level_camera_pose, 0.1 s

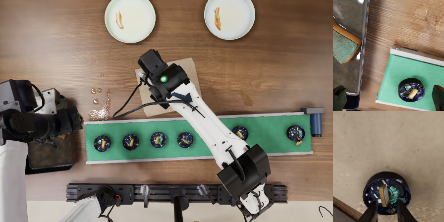R 3 698 69, 0 100 0, 62 0 78, 20. L -301 611 -32, 0 100 -1, 95 0 31, 82. Camera 749, 0 100 1, 100 0 0
R501675267500600500562500578020 L425653242500600499595500531082

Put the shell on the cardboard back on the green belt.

R500667268497600503562499578060 L425653242500600499595500531083
